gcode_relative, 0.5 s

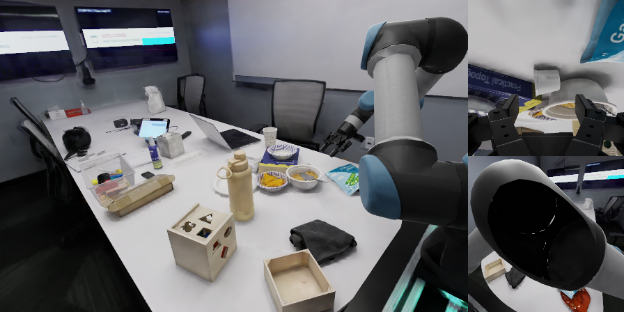R 541 -437 101, 30 68 -67, -92 40 -1, 59. Camera 28 535 589, 71 -56 -42, -65 -76 -9

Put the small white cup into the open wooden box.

G91 G1 X12.5 Y14.4 Z0.9 A-12.1 B-10.6 C21.2 S58.9
